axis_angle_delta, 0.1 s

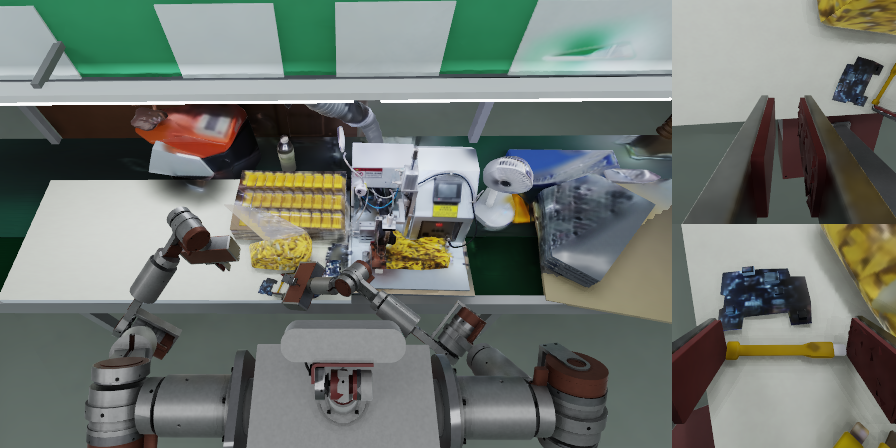R 431 209 18, 27 72 -64, 94 -35 0, 65. L 447 371 132, 0 -14 -99, 0 -99 14, 11. Camera -91 -1 1302, 51 2 -86, 1 -100 -2

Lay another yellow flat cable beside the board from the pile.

right position: -0.1 0.1 -0.1; rotation: 0.58 0.76 -0.30 0.1; gripper: 7.7
left position: -0.3 -0.1 -0.1; rotation: 0.59 0.81 -0.04 0.4; gripper: 1.1
